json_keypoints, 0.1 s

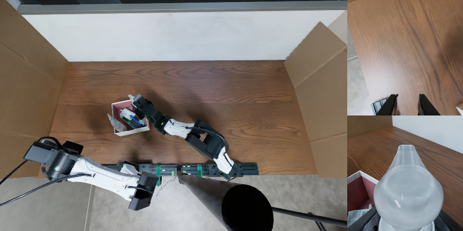R 362 240 151, 66 70 -27, 73 -68 -1, 42. L 79 470 267, 19 53 -83, 94 -33 0, 19. Camera 28 31 907, 32 0 -95, -1 -100 0
{"right": {"points": [283.4, 155.7, 183.0, 339.7, 261.3, 150.8, 384.8, 218.9, 150.2]}, "left": {"points": [56.7, 406.6, 365.8, 97.9, 463.9, 266.8, 60.9, 476.9, 266.6]}}

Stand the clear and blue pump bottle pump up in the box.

{"right": {"points": [286.3, 150.7, 179.1, 353.5, 245.9, 148.4, 368.8, 232.9, 148.4]}, "left": {"points": [56.7, 406.5, 365.8, 98.0, 463.6, 266.7, 60.8, 476.6, 266.6]}}
